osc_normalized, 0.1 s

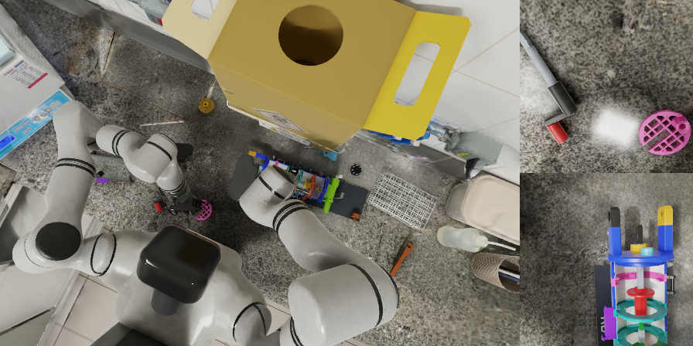R 310 -138 141, 20 -15 -97, 98 8 19, 8. L 117 94 80, -32 -13 -94, 39 -92 0, 12. Camera 216 -84 933, 10 4 -99, 41 -91 0

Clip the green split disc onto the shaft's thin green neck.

[-0.001, -0.001, -0.003, -0.004, -0.001, 0.006, 1.00, 0.000, 0.000, 0.000, 0.000, 0.000, 0.000, 0.62]
